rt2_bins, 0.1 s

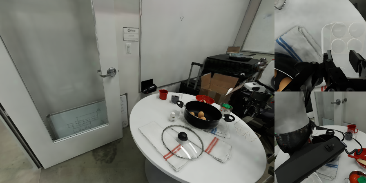R 376 -224 157, 0 0 -100, -98 19 0, 33. Camera 346 692 602, 71 -52 -47, -58 -81 2

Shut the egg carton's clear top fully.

0 128 128 126 128 128 128 156
